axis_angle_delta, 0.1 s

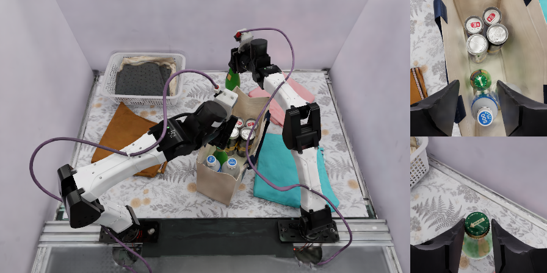R 651 -76 176, 80 49 -35, 52 -86 -1, 30. L 243 -3 288, 68 -45 -57, -55 -83 0, 50. Camera -193 39 971, 52 0 -86, 0 -100 -1

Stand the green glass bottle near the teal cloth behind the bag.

right position: -0.7 -0.4 -0.4; rotation: -0.63 0.68 -0.39 1.5; gripper: 0.0
left rotation: -0.85 -0.53 0.03 0.1; gripper: 5.0
